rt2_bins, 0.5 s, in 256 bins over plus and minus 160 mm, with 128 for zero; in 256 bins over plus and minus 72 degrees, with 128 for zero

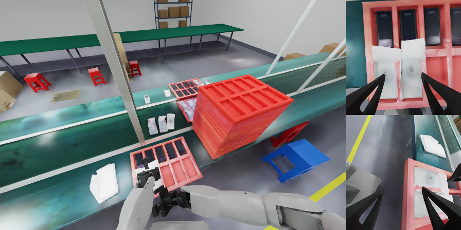R 259 160 54, -1 75 -66, 84 37 40, 86. L 394 206 83, 39 12 -91, 29 -96 0, 83. Base. Camera 158 59 883, 69 0 -72, 0 -100 0

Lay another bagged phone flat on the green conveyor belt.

0 128 128 128 128 128 128 10 128 128 128 128 128 128 23 129 126 124
